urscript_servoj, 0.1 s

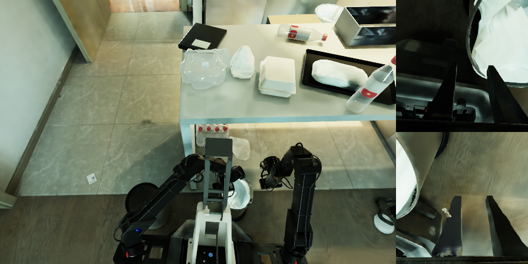R joints 7 103 -40 -4 -5 -2, 267 -303 345, 0 0 -100, 16 -99 0, 19. L joints -60 142 -114 46 27 -71, 229 -53 361, 0 0 -100, 22 -98 0, 25. Camera -112 43 1477, 54 4 -84, 5 -100 -1
servoj([0.1239, 1.8009, -0.7010, -0.0759, -0.0921, -0.0419]) # right
rq_move(206) # right
servoj([-1.0551, 2.4784, -1.9826, 0.8060, 0.4773, -1.2342]) # left
rq_move(191) # left

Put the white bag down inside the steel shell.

servoj([0.0803, 1.7862, -0.6843, -0.0777, -0.0668, -0.0802]) # right
rq_move(204) # right
servoj([-1.0624, 2.5153, -2.0692, 0.8588, 0.4786, -1.2502]) # left
rq_move(194) # left
